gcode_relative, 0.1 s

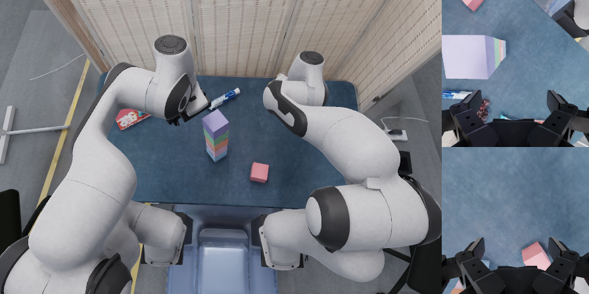R 433 -228 248, -6 3 -100, -69 -72 2, 85. L 348 128 394, 1 1 -100, -61 79 0, 85. Camera -39 12 1123, 36 0 -93, 3 -100 0

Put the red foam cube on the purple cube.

T1 G91 G1 X-11.4 Y4.5 Z-8.3 A0.4 B0.5 C1.7 S85.0
T2 G91 G1 X-2.3 Y14.7 Z-1.9
